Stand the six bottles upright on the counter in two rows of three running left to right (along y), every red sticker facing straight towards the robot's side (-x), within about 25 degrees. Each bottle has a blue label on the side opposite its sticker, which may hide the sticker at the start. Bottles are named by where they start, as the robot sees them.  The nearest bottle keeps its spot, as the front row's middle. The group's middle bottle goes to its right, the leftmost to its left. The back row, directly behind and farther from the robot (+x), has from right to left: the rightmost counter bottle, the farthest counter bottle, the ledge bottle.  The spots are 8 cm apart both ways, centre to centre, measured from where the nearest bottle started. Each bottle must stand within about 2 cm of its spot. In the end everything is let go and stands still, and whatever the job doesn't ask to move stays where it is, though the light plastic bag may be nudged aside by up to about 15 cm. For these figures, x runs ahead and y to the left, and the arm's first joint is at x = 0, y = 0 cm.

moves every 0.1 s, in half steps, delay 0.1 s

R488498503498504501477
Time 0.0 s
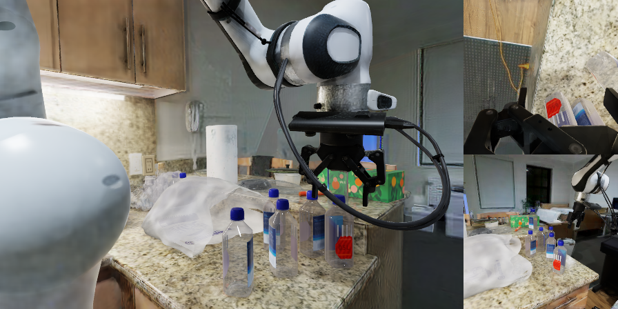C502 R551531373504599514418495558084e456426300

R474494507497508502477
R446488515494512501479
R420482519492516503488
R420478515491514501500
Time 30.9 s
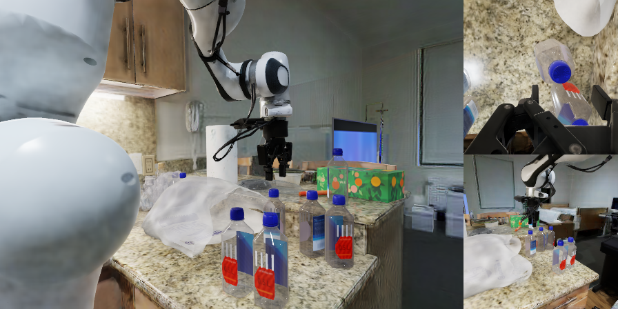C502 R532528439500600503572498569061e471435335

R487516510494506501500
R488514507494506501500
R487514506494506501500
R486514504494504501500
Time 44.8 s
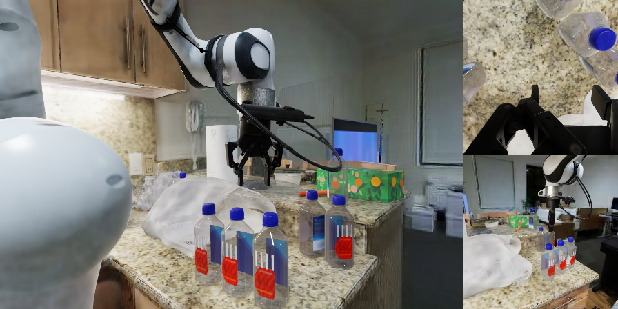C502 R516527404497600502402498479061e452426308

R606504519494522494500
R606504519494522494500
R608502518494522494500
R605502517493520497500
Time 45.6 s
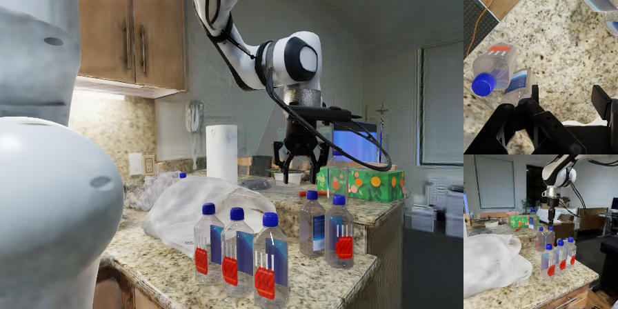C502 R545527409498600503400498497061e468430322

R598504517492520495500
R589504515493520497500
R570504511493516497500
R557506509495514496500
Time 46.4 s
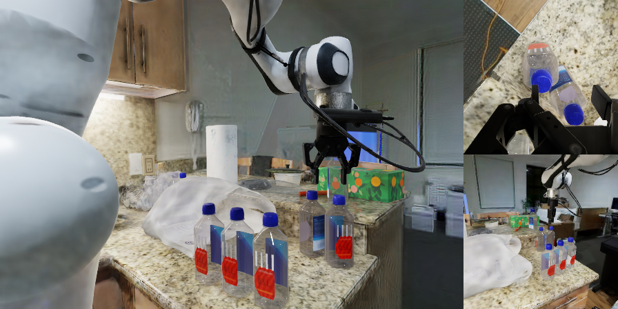C502 R563528413499600502400499508061e479435331

R526506500494510499500
R523506500496508498500
R522508501496508498500
R522510501496508498500
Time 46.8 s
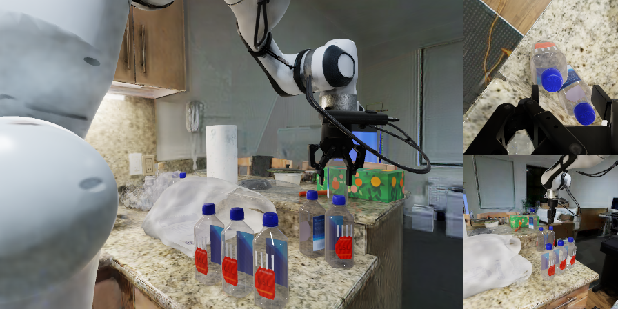C502 R566529413499600501400498510061e481437333

R517508501496508498500
R512506500496506498500
R508502497496506498500
R505500497496506498500
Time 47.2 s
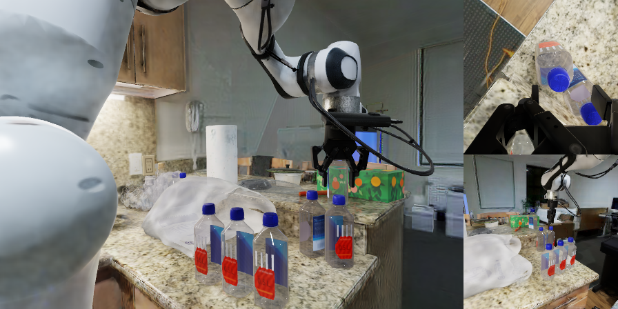C502 R568530413499600501401498510061e482438334

R502500496496506498500
R502500496496506498500
R502500496496504498500
R502502496
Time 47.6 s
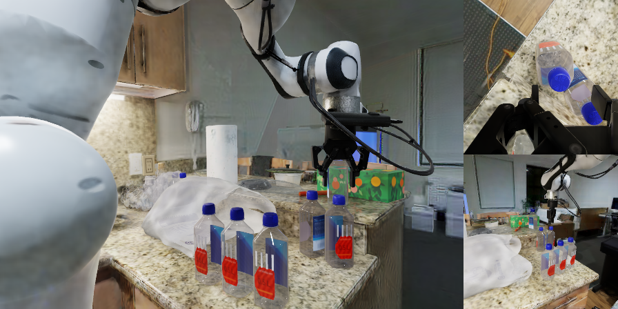C502 R568530413499600501401499512061e482438334

hold
hold
hold
hold
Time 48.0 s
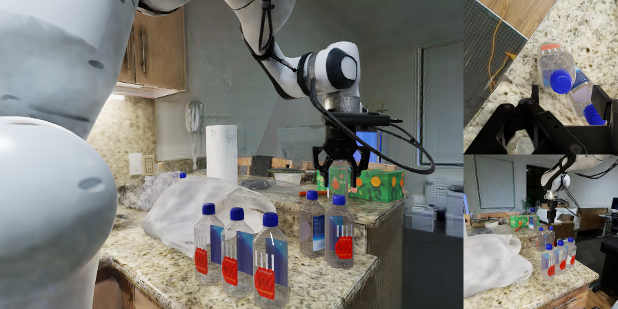C502 R568530413500600499401500513061e482438334

hold
hold
hold
hold
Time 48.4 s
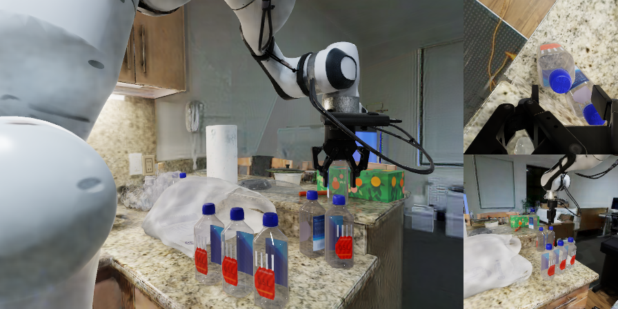C502 R568530413500600499401500513061e483438334

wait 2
R501516502
R501534502
R501554502
R502568503
R502564503
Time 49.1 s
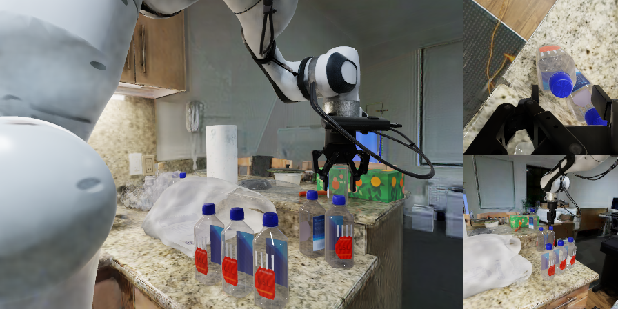C502 R568535413498600498401499513061e484439335

R502552503
R501532502
R498516501504500495500
R498506501504500495460
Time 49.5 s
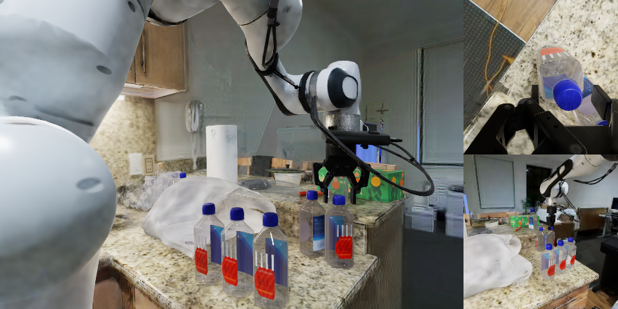C502 R569541413498600498401498513061e485441337

R498504501504500495460
R497504499504500495460
R497504499504500495460
R496502498503500498460
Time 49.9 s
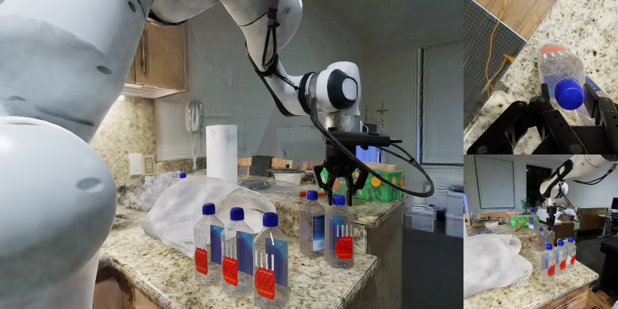C502 R569542414499600499401499513032e485441337

R494498494502500499467
R494500494502500499468
R495498496500500500468
R496498498500500500468
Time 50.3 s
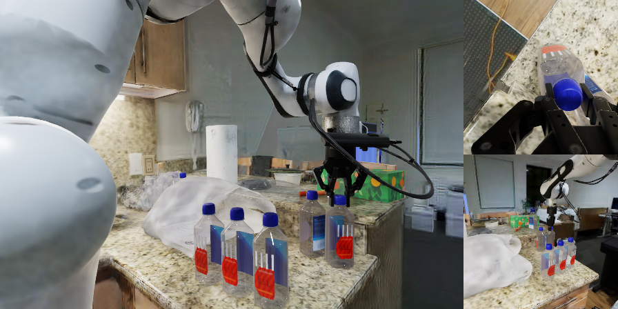C502 R568542413500600500401500513031e485440336

hold
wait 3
R502482499
R501464497
R499452484
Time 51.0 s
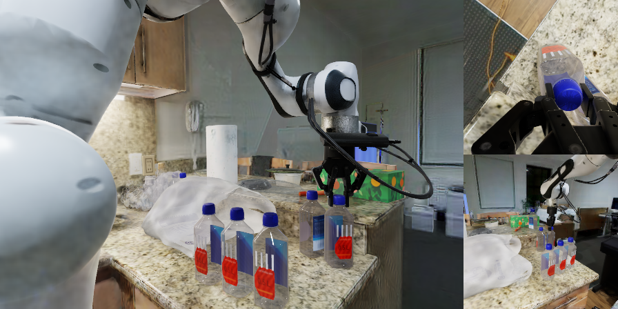C502 R568541413500600500401500513031e484439335

R498444471
R495458470
R495474473
R493490481
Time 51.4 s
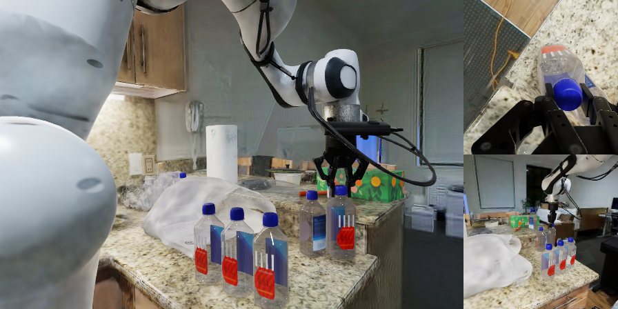C502 R569534411502600501401502514031e482437333

R493498485496498505490
R494502487496498505490
R495500489
R499498491
